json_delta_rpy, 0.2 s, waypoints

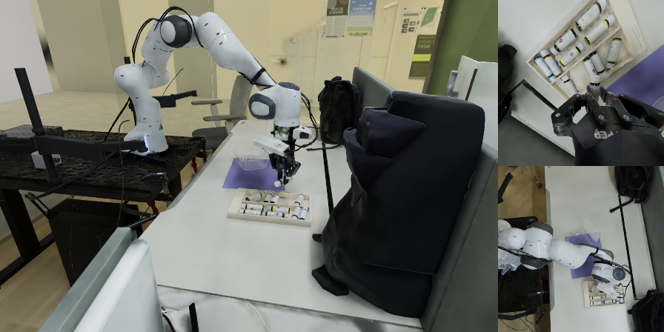R 636 -232 89, -1 3 -100, -78 62 2, 23. Camera 682 -1194 570, -16 90 -41, 98 18 0

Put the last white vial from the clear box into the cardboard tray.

{"arm": {"position": {"x": 19.5, "y": -29.0, "z": -38.0}, "rotation": {"roll": -1.3, "pitch": -0.1, "yaw": 2.2}, "grip": 0.00}}
